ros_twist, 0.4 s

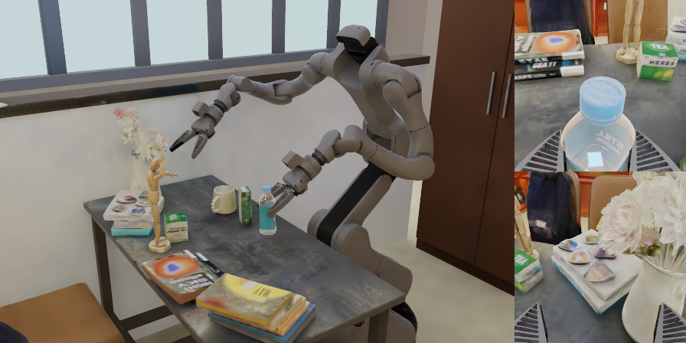R 565 -357 208, 79 21 -57, 25 -97 0, 119. L 482 105 117, 80 -12 -59, -14 -99 1, 69. Camera 1450 1490 868, -52 -78 -34, -83 56 0

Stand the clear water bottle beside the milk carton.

right_twist: {linear: {x: 0.000, y: 0.000, z: 0.000}, angular: {x: 0.00, y: 0.00, z: 0.00}}
right_gripper: {position: 0.120}
left_twist: {linear: {x: -0.017, y: -0.080, z: -0.010}, angular: {x: 0.01, y: -0.01, z: -0.12}}
left_gripper: {position: 0.063}
